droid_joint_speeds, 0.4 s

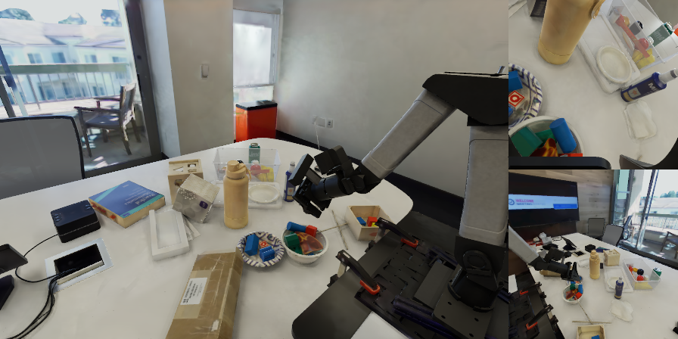R joints 2 104 39 26 11 -29, 400 -35 177, 76 -15 -63, 22 -85 47, 60. Camera 45 528 621, 66 -59 -46, -66 -75 3

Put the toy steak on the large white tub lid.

[0.22, -0.10, -0.45, 0.32, 0.16, 1.08, 0.00]
